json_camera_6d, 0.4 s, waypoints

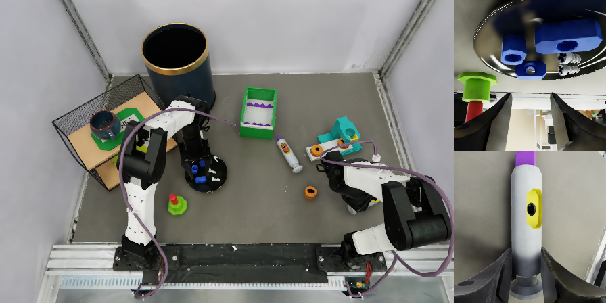R 436 166 968, 76 27 59, 38 56 -74, 32. L -94 71 1005, 10 75 66, 98 -19 7, 47. Camera 965, -3 -48 -87
{"right": {"position": [0.436, 0.166, 0.968], "rotation": [0.535, -0.780, -0.325, 0.376, 0.564, -0.735], "gripper": 0.032}, "left": {"position": [-0.094, 0.071, 1.005], "rotation": [-0.172, -0.640, 0.749, 0.980, -0.185, 0.067], "gripper": 0.047}}

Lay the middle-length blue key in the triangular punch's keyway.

{"right": {"position": [0.435, 0.167, 0.968], "rotation": [0.537, -0.780, -0.321, 0.378, 0.562, -0.735], "gripper": 0.000}, "left": {"position": [-0.096, 0.076, 1.018], "rotation": [-0.172, -0.645, 0.745, 0.981, -0.180, 0.071], "gripper": 0.047}}
